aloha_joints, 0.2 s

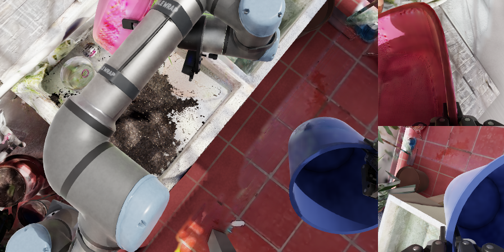R joints -67 -70 -101 -73 79 110, 482 -294 433, 46 0 -89, -89 -1 -46, 12. L joints -107 -134 -45 -177 153 35, 578 243 370, -18 98 -4, -85 -13 51, 10. Camera 319 1 960, 15 6 -99, 36 -93 0
[-1.865, -2.332, -0.788, -3.084, 2.672, 0.604, 0.11, -1.163, -1.219, -1.761, -1.281, 1.386, 1.924, 0.13]

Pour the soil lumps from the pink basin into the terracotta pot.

[-1.866, -2.325, -0.793, -3.077, 2.661, 0.599, 0.00, -1.163, -1.219, -1.761, -1.281, 1.386, 1.924, 0.00]
